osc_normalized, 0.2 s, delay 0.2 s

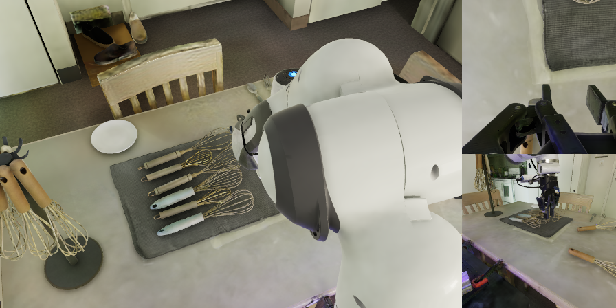R 476 -155 118, -2 -8 -100, 100 -9 -2, 41. Camera -28 204 958, 59 -24 -77, -37 -93 0

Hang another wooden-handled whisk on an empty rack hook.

[-0.047, -0.130, -0.008, 0.007, 0.006, -0.010, 0.07]
